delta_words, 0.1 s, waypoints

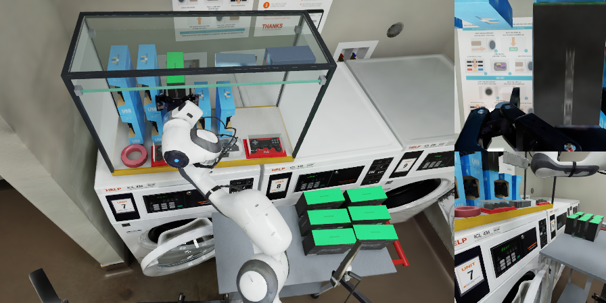R -131 717 776, -10 16 98, -99 -1 -10, 85. Camera 1028, 5 81 58, 100 -7 0

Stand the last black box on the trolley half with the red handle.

R left 4 up 2 away 10 tipaway 1 ccw 1 close 8
